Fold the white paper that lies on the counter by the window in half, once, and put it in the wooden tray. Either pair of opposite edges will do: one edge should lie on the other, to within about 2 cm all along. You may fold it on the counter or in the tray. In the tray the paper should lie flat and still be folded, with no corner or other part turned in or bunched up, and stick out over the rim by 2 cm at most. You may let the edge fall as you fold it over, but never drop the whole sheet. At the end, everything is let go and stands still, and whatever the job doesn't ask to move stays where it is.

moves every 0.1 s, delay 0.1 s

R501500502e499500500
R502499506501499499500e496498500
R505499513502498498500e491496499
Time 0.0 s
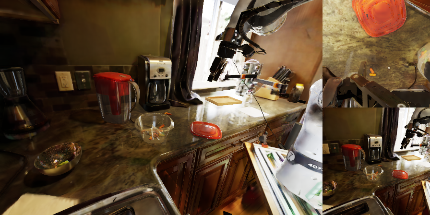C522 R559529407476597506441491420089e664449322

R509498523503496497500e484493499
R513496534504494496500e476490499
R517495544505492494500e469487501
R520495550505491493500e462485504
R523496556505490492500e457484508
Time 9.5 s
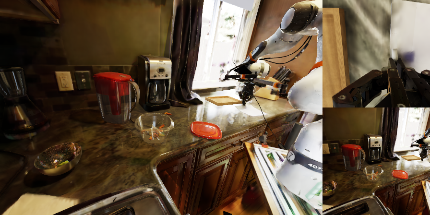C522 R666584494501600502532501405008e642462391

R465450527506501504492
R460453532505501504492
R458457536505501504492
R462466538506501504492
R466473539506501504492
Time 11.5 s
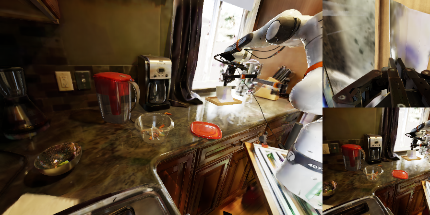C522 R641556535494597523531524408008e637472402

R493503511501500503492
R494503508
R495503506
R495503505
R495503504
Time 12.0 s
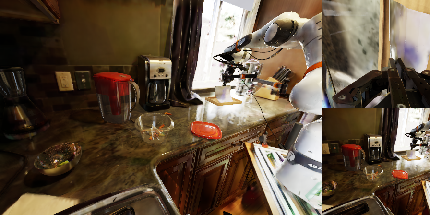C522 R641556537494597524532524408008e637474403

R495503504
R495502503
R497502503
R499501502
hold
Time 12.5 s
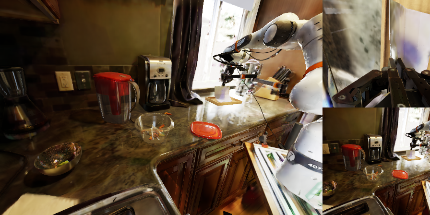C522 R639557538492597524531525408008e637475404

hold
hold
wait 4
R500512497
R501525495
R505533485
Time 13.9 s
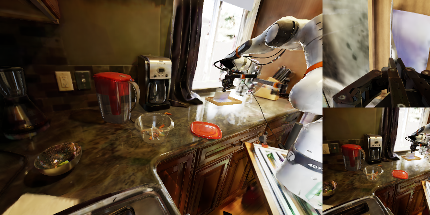C522 R642570533491597524530526408008e639475403

R506519463
R505519467
R504511474
R503508478
R502506482
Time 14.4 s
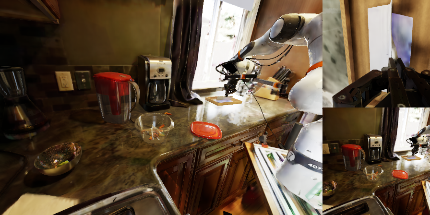C522 R645578525491597523530524408008e640471400

R501506484
R501507485
R501509485
R501511485
R501513486
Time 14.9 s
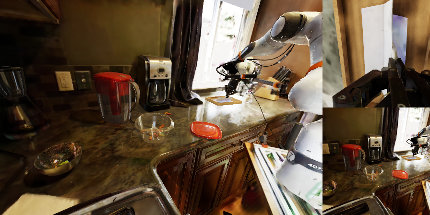C522 R645580522491597524530525408008e640470399

R500514487
R501509490
R501504494
R501501496
R501500496
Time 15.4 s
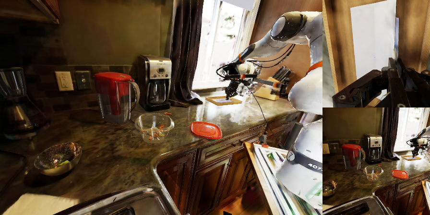C522 R645583520491597522530524408008e640470399

R501500496
R501500496
R501500496
R500499496
R500497496
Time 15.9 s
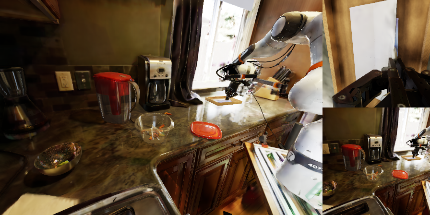C522 R646584520492597524531525408008e640469399

R500496497
R500496497
R500497498
hold
hold
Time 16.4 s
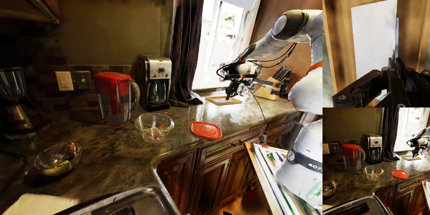C522 R646583519492597524531526408008e640468398

hold
hold
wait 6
R500501501500500500529
R500501501500500500529
R500501501500500500527
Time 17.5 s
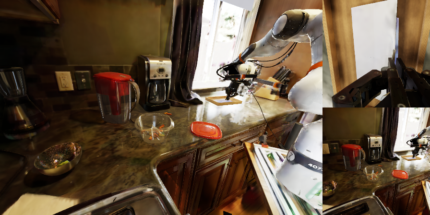C522 R646583519492597524531526408014e640468398

R500501501500500500519
R500501501500500500510
hold
hold
hold
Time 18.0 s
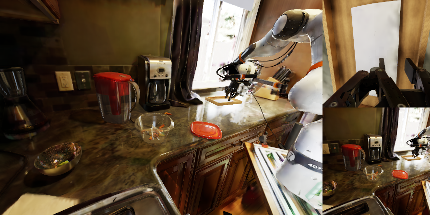C522 R646583519492597524531526408037e640468398

hold
hold
hold
hold
hold
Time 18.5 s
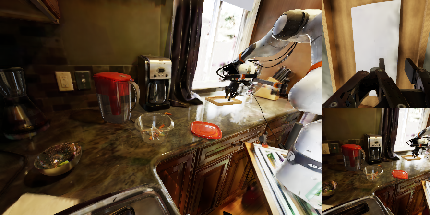C522 R646583518492597524531525408037e640468398

R502478497
R503455492
R504434487
R505419480
R502437480
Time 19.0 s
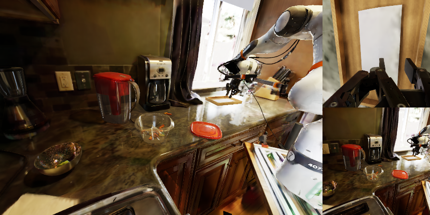C522 R647574519492596525531526409037e639465395

R500461482
R499486484
R498500486
R499503488
R499501490
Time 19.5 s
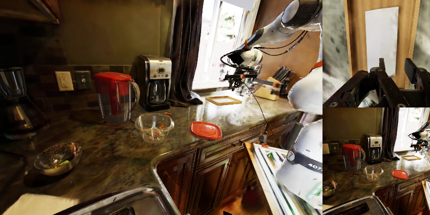C522 R647561516492596525531526409037e638459389

R500498492
R500496494
R500495496
R500496497
R499498498
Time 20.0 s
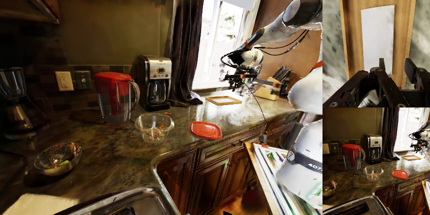C522 R647561514492597524531526408037e638458388

hold
hold
hold
R501501502
R501501502
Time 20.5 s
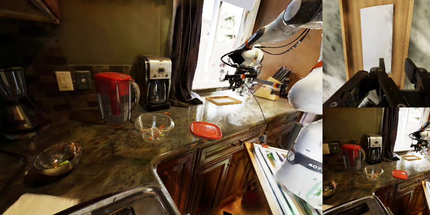C522 R647561514492597524531525408037e638458387

R501501502
R500501502
R500501502
R500501502
R500501502
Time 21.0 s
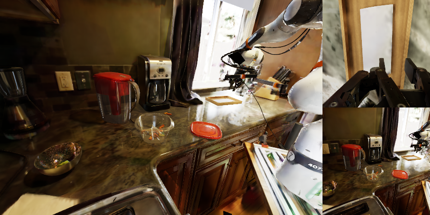C522 R647561514492597524531525408037e638458387

R500501502
R500501502
R500501502
R500501502
R500501502
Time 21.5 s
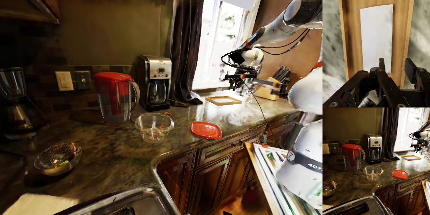C522 R647561514492597524531525408037e638458387

R500500502
R500500502
R500500502
R500500502
done
